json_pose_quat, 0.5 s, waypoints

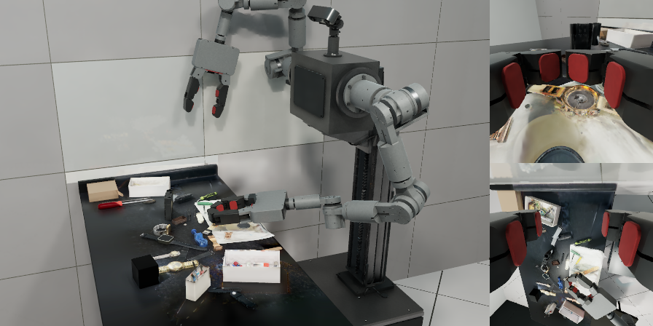R 379 -397 319, 28 2 -96, -96 -2 -28, 106. L 474 -5 43, 86 -48 -18, -49 -87 -5, 2. Camera 943 1678 870, -32 -88 -34, -94 34 0
{"right": {"position": [0.379, -0.397, 0.319], "rotation": [0.107, -0.708, 0.692, -0.093], "gripper": 0.106}, "left": {"position": [0.474, -0.005, 0.043], "rotation": [0.146, 0.737, -0.210, 0.625], "gripper": 0.002}}

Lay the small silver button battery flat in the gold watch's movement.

{"right": {"position": [0.380, -0.399, 0.320]}, "left": {"position": [0.437, -0.003, 0.036], "rotation": [0.199, 0.712, -0.269, 0.618], "gripper": 0.000}}
